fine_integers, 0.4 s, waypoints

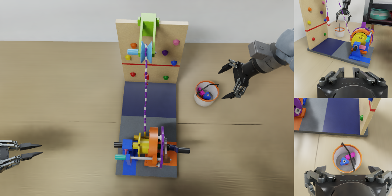R 601 -271 109, 4 48 -88, 100 0 4, 103. L 343 331 178, 30 -84 -46, -94 -35 3, 21. Camera 152 1 913, 45 0 -90, 0 -100 0
60148,-27096,10922,-19441,-19737,-5389,10269,34325,33098,17797,18630,-12769,11128,2108

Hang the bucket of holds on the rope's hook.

60575,-22999,4786,-19985,-18646,-5305,10316,34307,33123,17772,18630,-12795,11103,1981
